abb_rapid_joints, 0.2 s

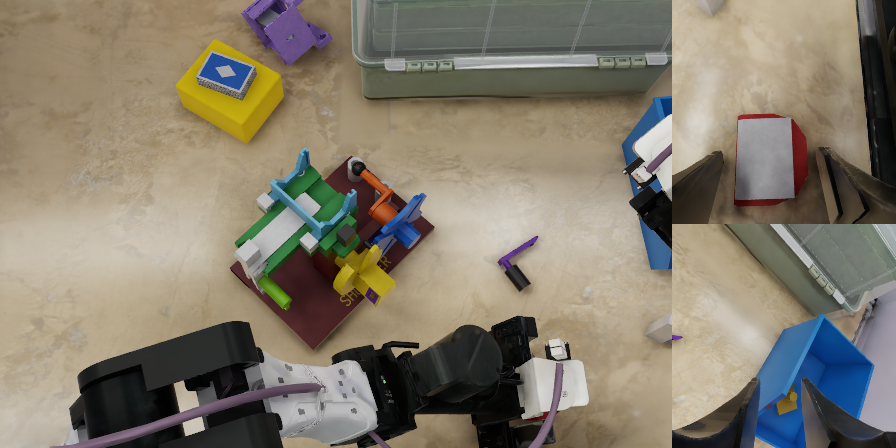R joints -13 51 41 -20 -23 -50, 304 -321 203, 84 23 -49, 49 -70 51, 33. L joints -73 124 61 37 12 6, 128 -214 21, 6 -90 -44, -100 -7 0, 77. Camera 1 1 849, 38 1 -93, 0 -100 -1
T_ROB_R: MoveAbsJ [-12.7,51.2,40.6,-20.1,-23.0,-49.9], vmax, fine, tool0;
T_ROB_R: g_MoveTo 33.5;
T_ROB_L: MoveAbsJ [-72.8,124.3,61.4,37.4,11.8,6.5], vmax, fine, tool0;
T_ROB_L: g_MoveTo 77.1;

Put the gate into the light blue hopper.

T_ROB_R: g_MoveTo 34.4;
T_ROB_L: MoveAbsJ [-72.7,124.2,61.4,36.9,11.8,6.5], vmax, fine, tool0;
T_ROB_L: g_MoveTo 77.8;
